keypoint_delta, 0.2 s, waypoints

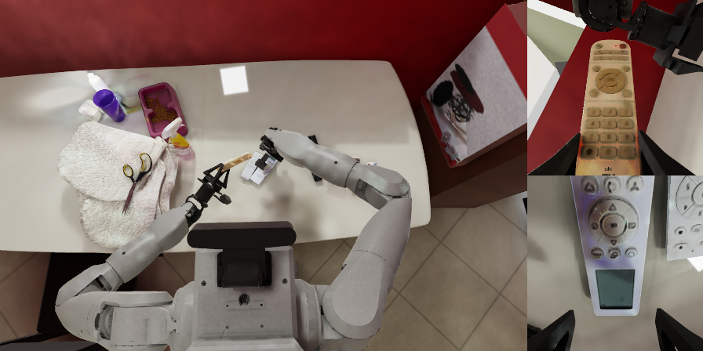R 68 1246 519, 11 98 14, -80 0 61, 64. L -135 1126 402, 60 -22 77, 37 93 -2, 44. Camera 1302, 1 95 31, 100 -1 0

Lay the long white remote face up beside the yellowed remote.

R500500500504500497496500503 L513514485467469514497553515
